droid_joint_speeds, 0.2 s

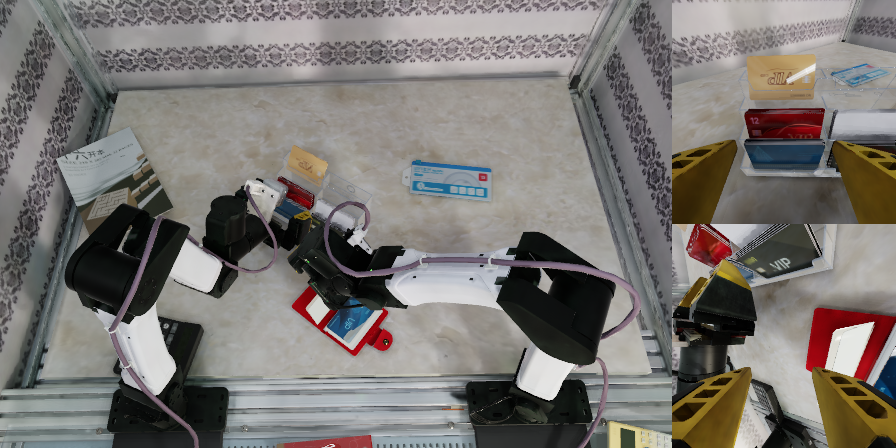R joints 62 98 55 -7 7 100, 221 61 82, 41 49 -77, -50 -58 -64, 60. L joints -23 107 28 56 11 5, 380 115 65, 77 -51 -38, -56 -83 -3, 92. Camera -159 -12 942, 49 2 -87, -1 -100 -4

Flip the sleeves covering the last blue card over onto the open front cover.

[0.00, -0.01, -0.03, 0.05, -0.02, 0.01, 0.35, 0.00, 0.00, 0.00, 0.00, 0.00, 0.00, 0.00]
